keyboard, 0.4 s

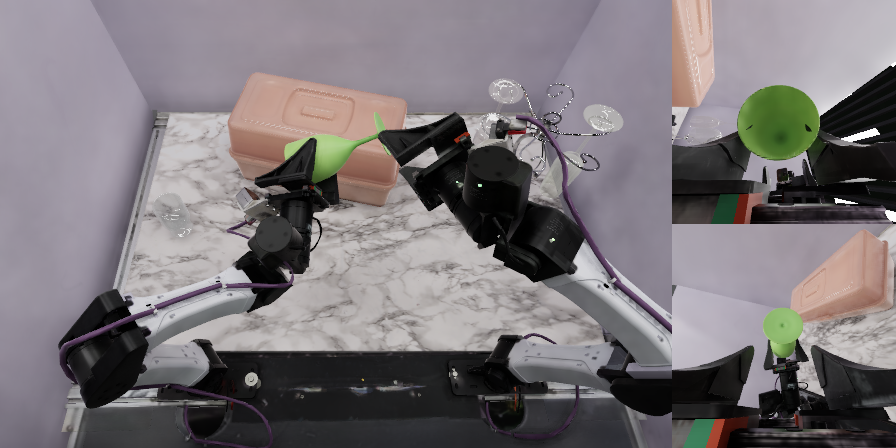R 112 526 432, -35 18 92, 46 89 0, 91. L -21 594 477, 4 -19 98, -44 -89 -15, 77. Camera 955, 1 87 50, 100 -2 0

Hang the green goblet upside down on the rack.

R> a8 f5 w21 j1 L> x41
